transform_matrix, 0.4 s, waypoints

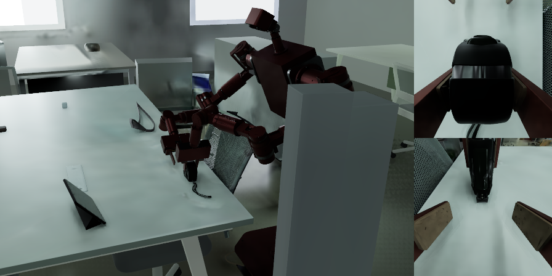R 443 -141 43, 0 85 -53, 100 0 0, 74. L 441 -27 54, 0 -42 -91, -100 0 0, 44. Camera 978 1677 844, -32 -88 -34, -94 34 0
right matrix: 0.000 1.000 0.000 0.443 0.532 0.000 0.847 -0.141 0.847 0.000 -0.532 0.043; gripper: 0.074
left matrix: 0.003 -1.000 -0.003 0.441 -0.909 -0.001 -0.416 -0.027 0.416 0.004 -0.909 0.054; gripper: 0.044

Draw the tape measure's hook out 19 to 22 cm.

right matrix: 0.000 1.000 0.001 0.443 0.532 -0.001 0.847 -0.136 0.847 0.000 -0.532 0.042; gripper: 0.061
left matrix: 0.001 -1.000 -0.005 0.439 -0.909 0.001 -0.416 -0.028 0.416 0.005 -0.909 0.053; gripper: 0.030
